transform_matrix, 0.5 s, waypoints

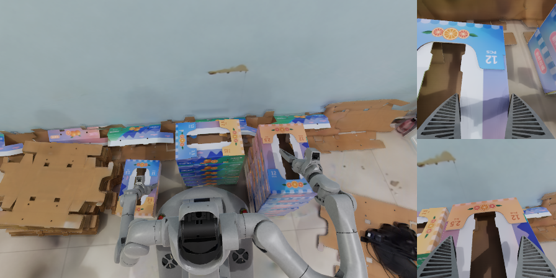R 355 -475 715, 80 -1 -60, -9 -99 -10, 119. L 436 367 168, 51 -11 -85, -10 -99 7, 93. Camera -142 -30 1746, 50 -2 -86, -7 -100 -1
right matrix: 0.589 -0.093 0.803 0.355 -0.138 -0.990 -0.014 -0.475 0.796 -0.103 -0.596 0.715; gripper: 0.119
left matrix: 0.856 -0.101 0.508 0.436 -0.053 -0.993 -0.108 0.367 0.515 0.066 -0.855 0.168; gripper: 0.093

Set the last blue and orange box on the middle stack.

right matrix: 0.406 0.209 0.890 0.392 -0.360 -0.858 0.366 -0.280 0.840 -0.468 -0.273 0.723; gripper: 0.120
left matrix: 0.764 -0.011 0.645 0.435 -0.096 -0.991 0.096 0.348 0.638 -0.135 -0.758 0.231; gripper: 0.086
